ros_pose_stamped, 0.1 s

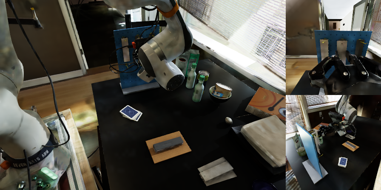R 522 244 303, 18 98 -4, 98 -18 3, 30. Camera 160 -400 626, 37 66 -65, 86 -51 -2
pose: {position: {x: 0.5216, y: 0.2443, z: 0.3034}, orientation: {x: -0.547, y: -0.470, z: -0.540, w: 0.435}}
gripper: {position: 0.0305}

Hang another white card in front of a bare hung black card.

pose: {position: {x: 0.5307, y: 0.2473, z: 0.3039}, orientation: {x: -0.554, y: -0.438, z: -0.556, w: 0.438}}
gripper: {position: 0.0003}
